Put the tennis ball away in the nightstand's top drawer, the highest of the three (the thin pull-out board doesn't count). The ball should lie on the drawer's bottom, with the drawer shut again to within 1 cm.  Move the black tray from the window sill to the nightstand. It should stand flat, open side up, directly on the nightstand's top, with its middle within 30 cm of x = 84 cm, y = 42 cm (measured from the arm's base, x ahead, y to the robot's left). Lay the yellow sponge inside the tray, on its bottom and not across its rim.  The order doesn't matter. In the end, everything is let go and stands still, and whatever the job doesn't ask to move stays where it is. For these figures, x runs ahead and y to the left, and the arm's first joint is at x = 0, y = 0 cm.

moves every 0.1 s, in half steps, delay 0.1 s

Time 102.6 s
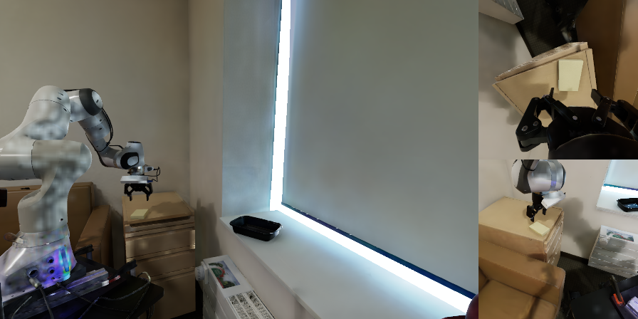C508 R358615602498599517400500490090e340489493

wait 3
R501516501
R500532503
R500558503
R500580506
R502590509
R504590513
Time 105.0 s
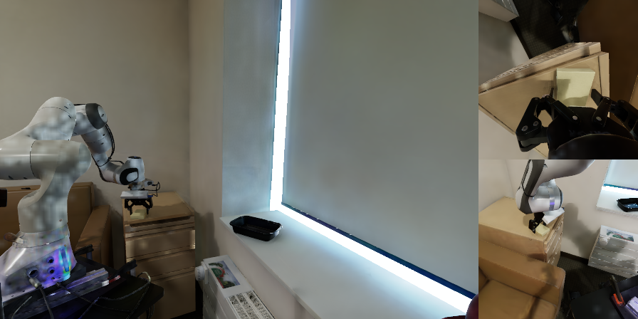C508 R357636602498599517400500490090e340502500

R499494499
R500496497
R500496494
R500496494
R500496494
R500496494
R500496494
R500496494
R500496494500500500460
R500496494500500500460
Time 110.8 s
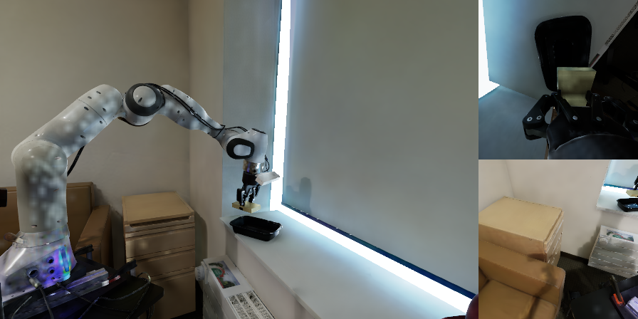C508 R511597524486598514437503422060e415490470

R560522494492486500490
R538518497492490500490
R524516497492494500490
R517514495490496501490
R514512492491498502490
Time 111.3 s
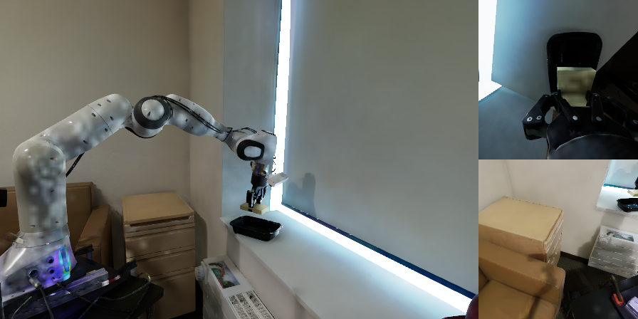C508 R518598525486598513443503418060e422500469

R512512489491498502490
R516508494494500500490
R517500501
R512490508
R507484510
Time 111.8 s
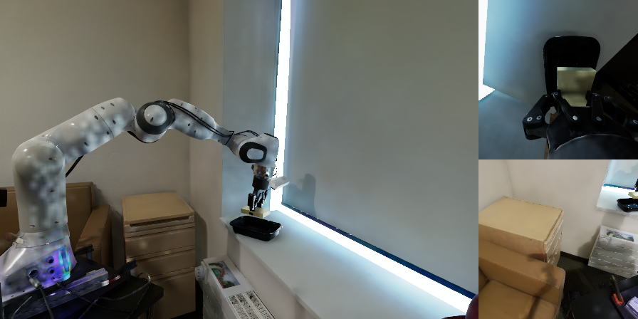C508 R519601522484598509444499417060e424504469

R502486509
R498492504
hold
R496502498
R494502497
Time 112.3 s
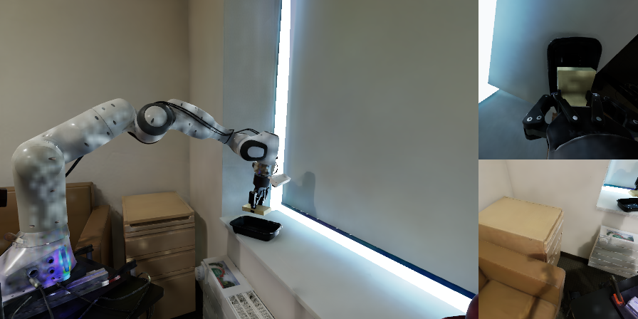C508 R520599524485598510444500417060e424505469

R494502497
R494502497
R496502498
R496500498
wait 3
R499496501
R500496500
R500496500
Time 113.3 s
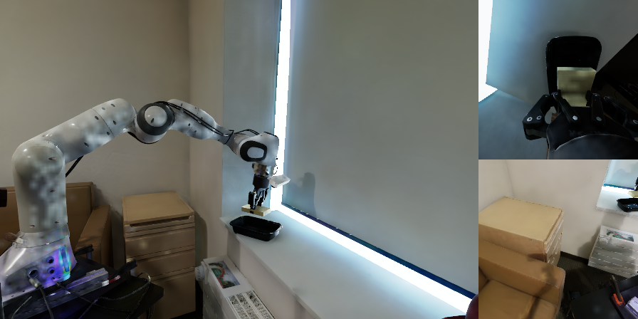C508 R520600523485598509444499417060e424505469

hold
hold
hold
hold
hold
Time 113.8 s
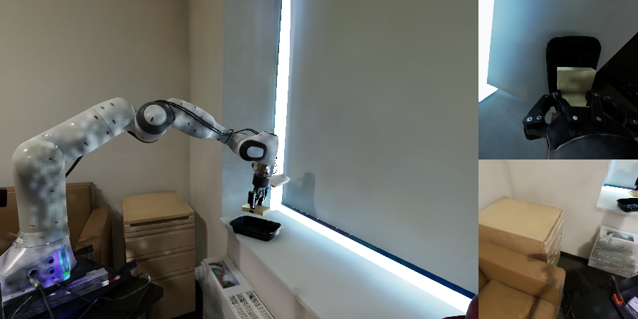C508 R520599523485598510444500417060e423504469

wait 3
R501518499
R501536499
R501566499
R501592501
R503604503
R503606506
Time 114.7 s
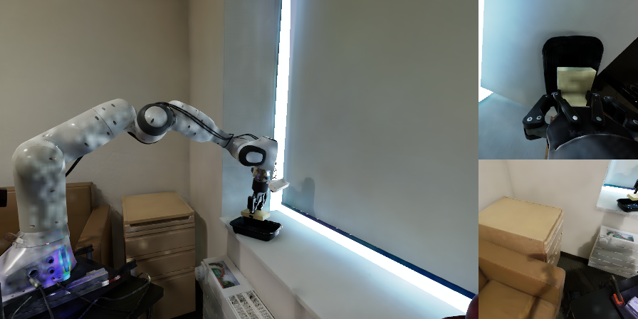C508 R519607522485599509444499417060e424506470

R507588507
R508570509
R511552512
R514540515
R515528516506500500490
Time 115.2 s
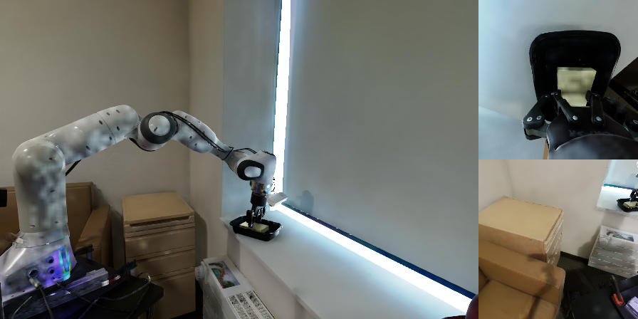C508 R518621521485599507444497417060e425512471

R515520516506500500490
R515514516506500500490
R514512515506500500490
R514510515506500500490
R512512513507500502490
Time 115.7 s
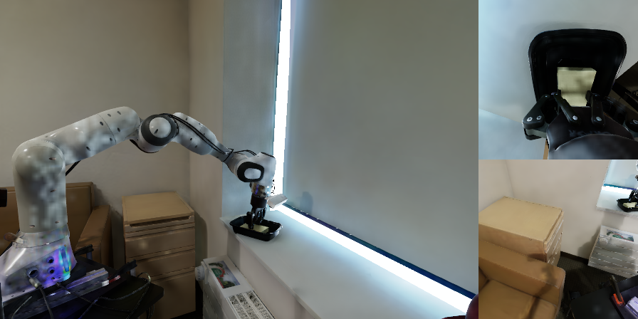C508 R518622522486599507444498417060e425514471

R512510513506500500490
R512504510
R509494510
R504494507
R498494504
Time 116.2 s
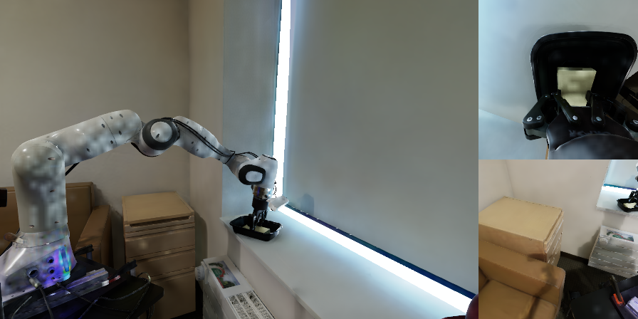C508 R520624523486599509444500417060e426517471

R497494503
R494494500
R496496498
R497496497
R497498497
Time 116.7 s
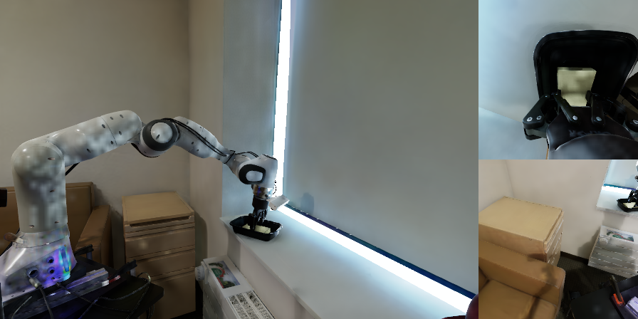C508 R520624523486599509444500417060e426518471

R497498497
R497496497
R497496497
R497498497
R497498497
R497498497
R497498497
R497498497500500500525
R497498497500500500525
R497498497500500500525
R499498499500500500517
R500498500500500500508
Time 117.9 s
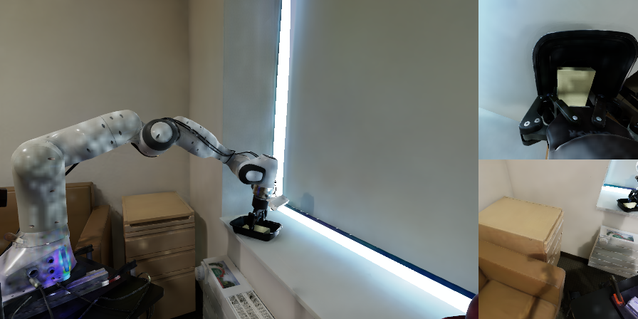C508 R520624523485598509444500417080e426517471

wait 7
R499482501
R500464500
R500434500
R497412497
R481412471510500499460
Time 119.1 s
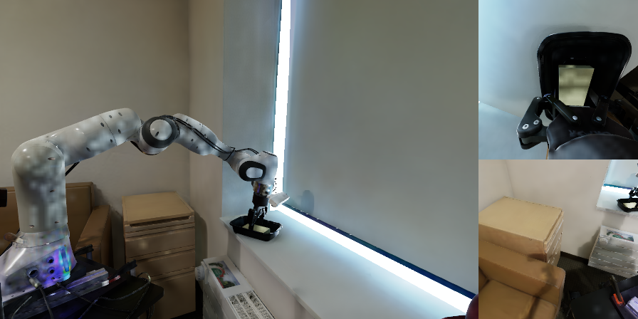C508 R520619524486598510444501417084e426513470

R464420443520500498460
R447450418529498496460
R433472404534498496468
R436502418529498496478
R442522442521500497487
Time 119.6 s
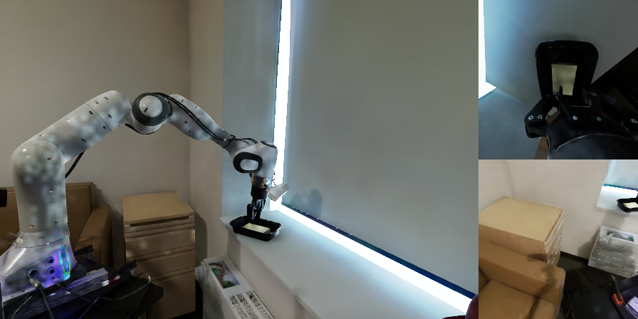C508 R517608514488597523446513417048e422496466

R459536470513500496500e499464463
R475544493507500496500e510492475
R490544504
R501540501
R510526499
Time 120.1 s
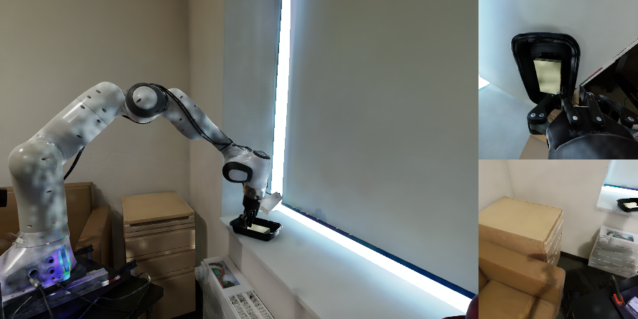C508 R509615509487594530446519418040e421489460

R516518499
R518512499
R520510501
R520510501
R517510501
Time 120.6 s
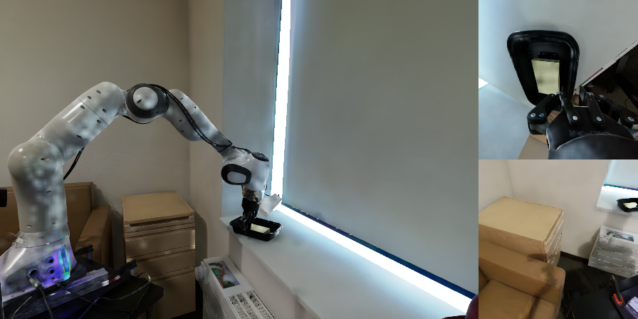C508 R509616509488594531446520418040e421489460

R514508501
R511506500
R508502503
R506500503
hold
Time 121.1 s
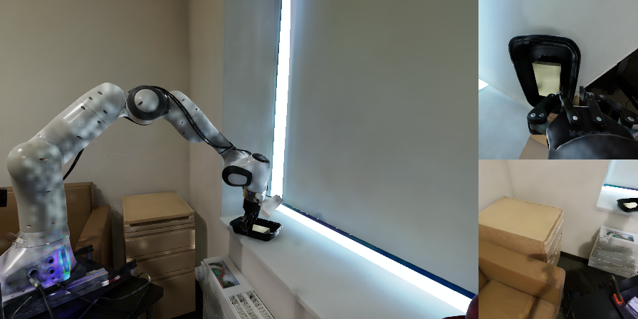C508 R511618509489595531446520418040e422490460

hold
hold
hold
hold
R497500500500500503461
R497500500500500503461
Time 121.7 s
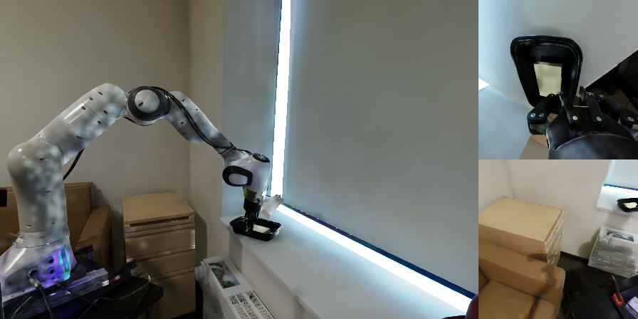C508 R511617509490595530447521418038e422491460

R497500500500500503464
R497500500500500503473
R497498500500500503483
R499498499499500501489
R499500499500500500489
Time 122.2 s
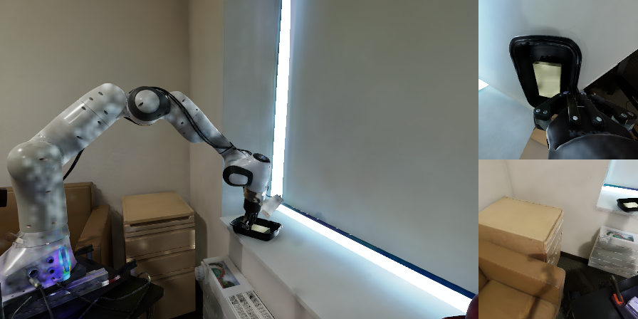C508 R511617509489595530446520418011e422491460

R499500499500500500489
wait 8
R499480499
R499460499
R473434495500506500490
R448410493500512500490
R396418487500524500490
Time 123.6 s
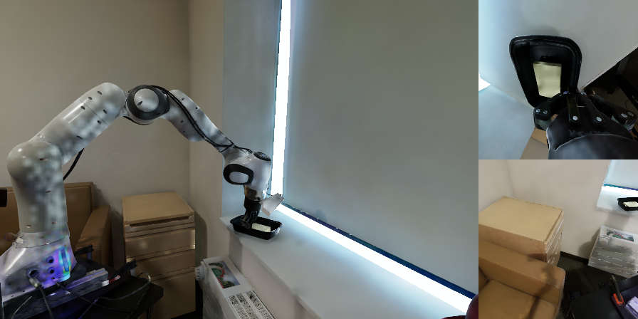C508 R511615509489595531445520419011e421488459

R348434479500534500490e392362466
R313452473499542499490e376358459
R292464468500544497490
R283466471500546497490
R283466471500548497490
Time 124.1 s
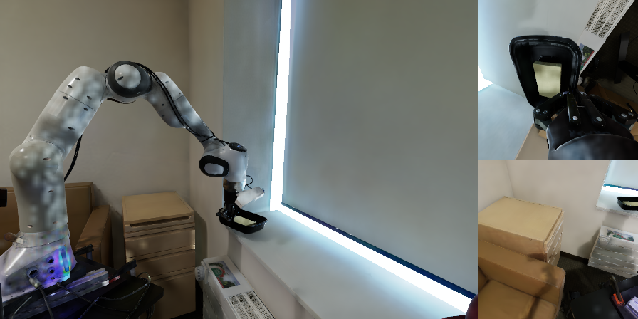C508 R489607508494595532430519431011e407472456

R288466488499550496490
R295466501499552496490
R305470527500538494490
R315474544500524494490
R336478566500514494490
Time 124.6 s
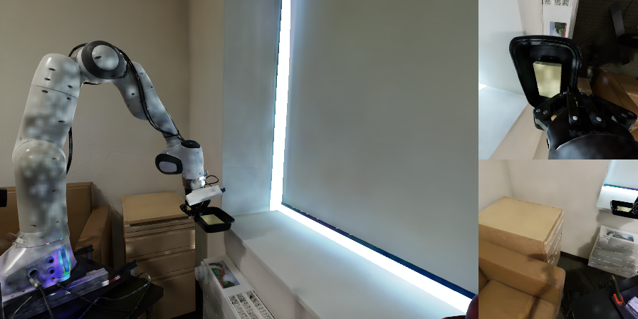C508 R453606512502595532414518453011e388459453

R355484581499508493490
R373488598499506493490
R385494611500506494490
R393498620500504494490
R401504626499504493490
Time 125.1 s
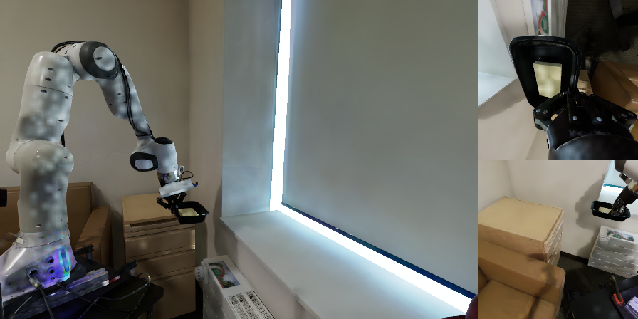C508 R424604531503595532412517456011e377457457

R405510633499504493490
R408514639499504493490
R410516642502504493490
R413516645502504493490
R414516649502504493490
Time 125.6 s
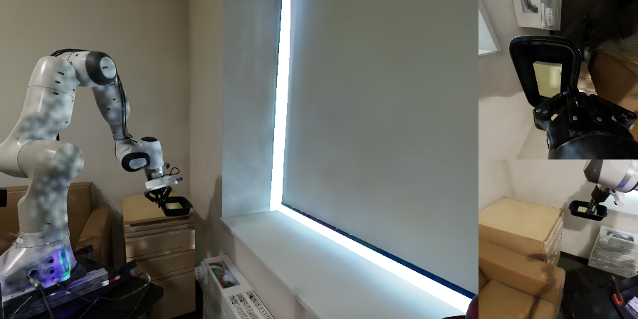C508 R402605555503595531412517456011e369461467

R413516651502502493490
R408518652
R407518653
R408518655
R408516657e437580571
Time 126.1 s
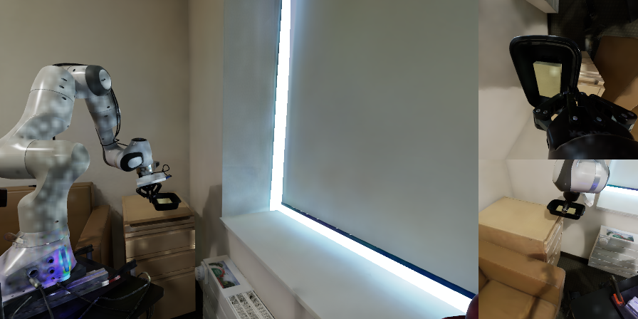C508 R382607580504595531412518456011e356470480

R411518655e445586570
R414520652
R427528640
R435534630
R448550618
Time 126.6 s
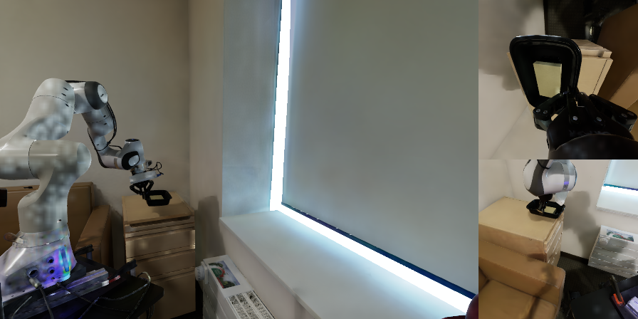C508 R364609604504595531412518456011e347483491

R457564610
R471572592
R480574576
R491566555
R495556539
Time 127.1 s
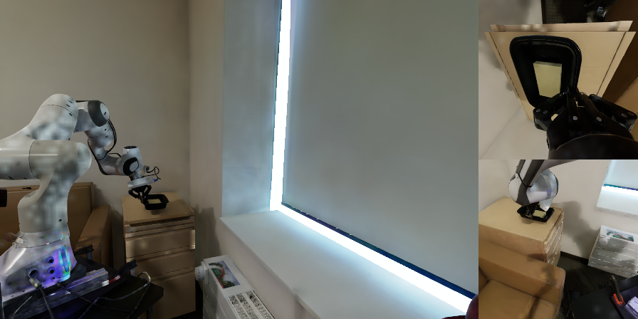C508 R356621618505595530412518457011e343499499

R500542530
R502530523
R500514521
R499506517
R499504514
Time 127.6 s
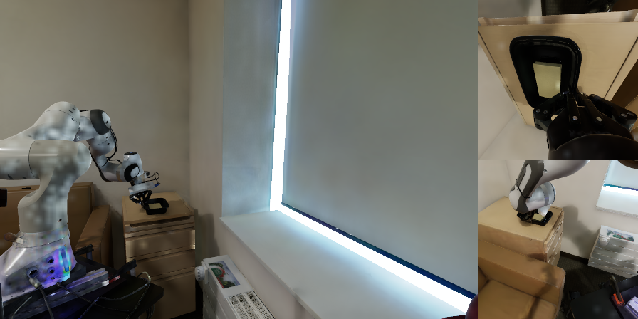C508 R356628621506595530412519456011e343507502

R500502511
R498502510
R498502510
R498502510
R498502507
R500502506
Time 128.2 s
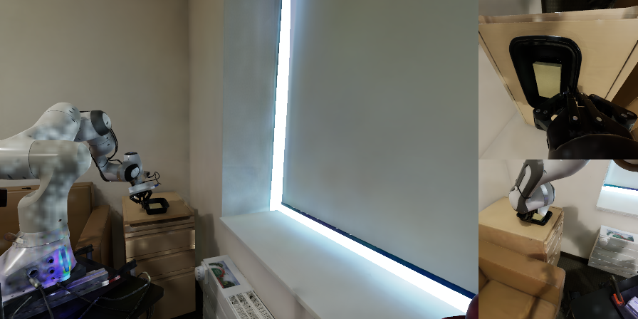C508 R356628622506595531412519457011e343508502

hold
hold
hold
hold
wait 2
R499500499500500500527
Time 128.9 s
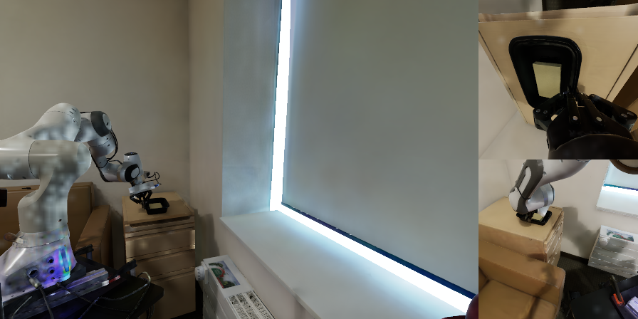C508 R356629623506595531412520457011e343509502

R499500499500500500527
R499500499500500500526
R500498500500500500517
R500496500500500500508
R500494500
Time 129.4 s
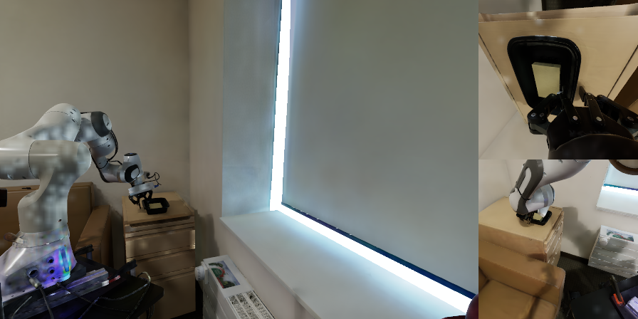C508 R356629622506595531412520457038e343509502

R500494500
R500494500
R500494500
R499496499
R500496497
R500498497
R500482492
R498466486
R500444476
R499428463
R505414444497500500540
R510406428496500498540
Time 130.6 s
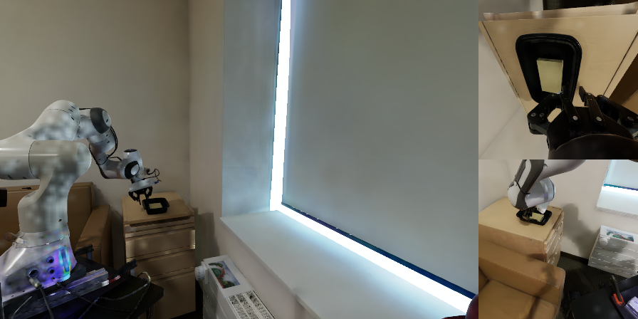C508 R356622623506594533412520457039e343504501

R518404413494500500540
R521402402494498500540
R521412402494498500531
R520422406496496498522
R515440419496496498513
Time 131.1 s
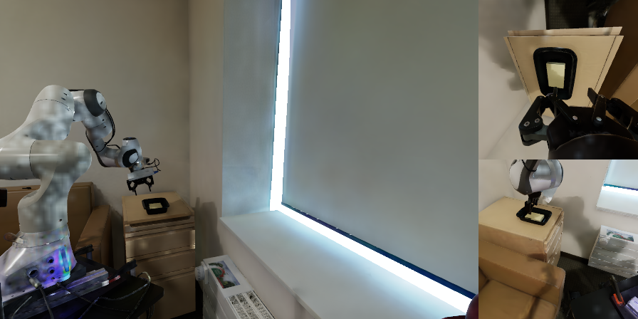C508 R359605614506594533411520459081e343488493

R512456430
R507476448
R506488462
R503496473
R504500480
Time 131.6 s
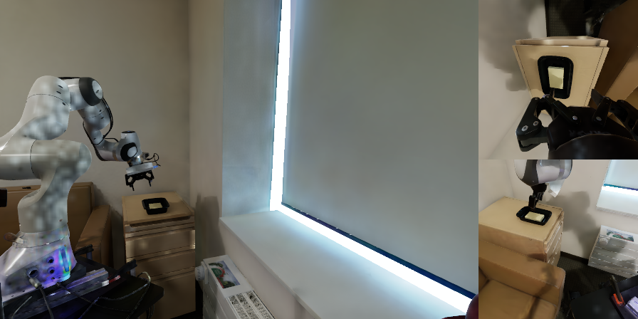C508 R361598607505595532411519458089e344479487

R504500483
R503498486
R502496487
R500496492
R499496496
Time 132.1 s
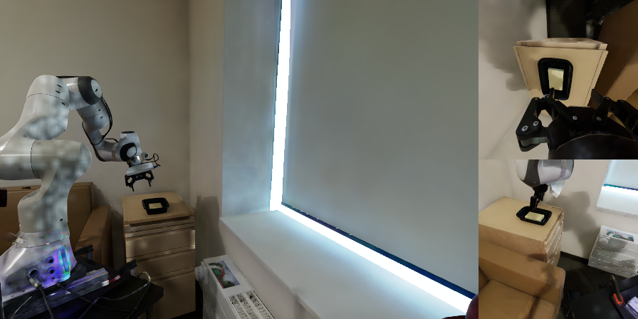C508 R361598605506595531412520457089e344478486

hold
hold
hold
hold
hold
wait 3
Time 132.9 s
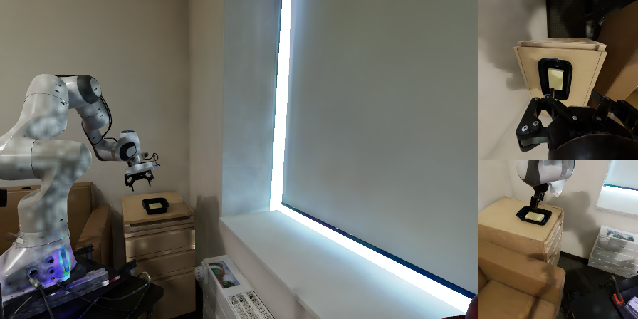C508 R361598604506595531412520456089e344477485

hold
hold
hold
hold
hold
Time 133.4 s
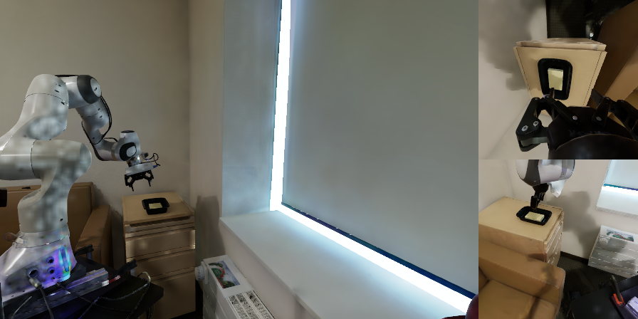C508 R361598604506595531412520457089e344477485

hold
hold
hold
hold
hold
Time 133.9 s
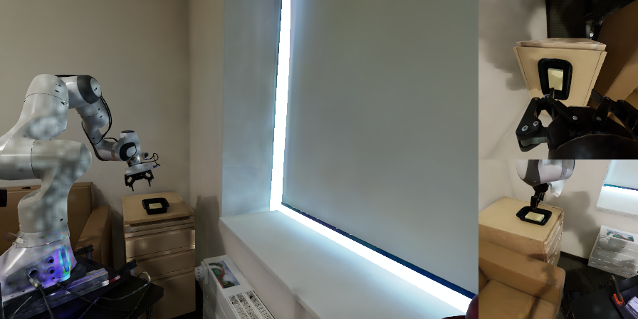C508 R361598604506595531412520457089e344477485

hold
hold
hold
hold
hold
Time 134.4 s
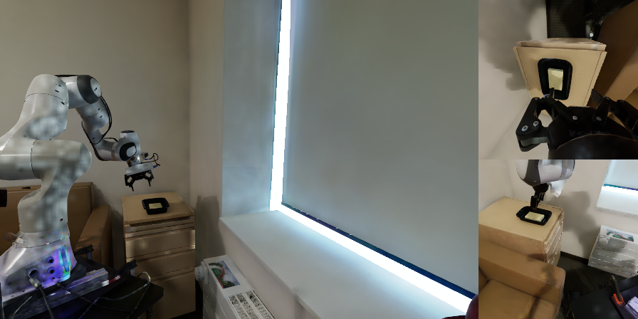C508 R361598604506595531412520457089e344477485

done
